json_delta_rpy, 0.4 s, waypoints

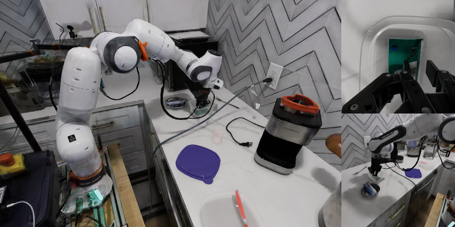R 646 140 40, -2 22 -98, 2 98 22, 30. Camera 120 -563 592, 35 74 -57, 90 -44 -2

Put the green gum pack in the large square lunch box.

{"arm": {"position": {"x": 10.8, "y": 8.5, "z": 8.1}, "rotation": {"roll": -0.1, "pitch": -1.0, "yaw": -0.9}, "grip": 0.09}}
